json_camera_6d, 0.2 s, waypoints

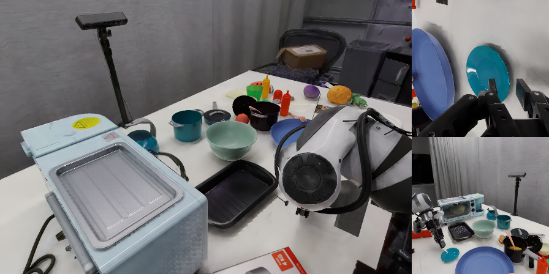R 271 138 629, 39 24 89, -34 94 -11, 30. Camera 498, -1 -84 -54
{"arm": {"position": [0.271, 0.138, 0.629], "rotation": [0.856, 0.255, -0.450, -0.335, 0.936, -0.106], "gripper": 0.030}}

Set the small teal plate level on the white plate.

{"arm": {"position": [0.266, 0.135, 0.642], "rotation": [0.849, 0.275, -0.451, -0.341, 0.938, -0.070], "gripper": 0.030}}
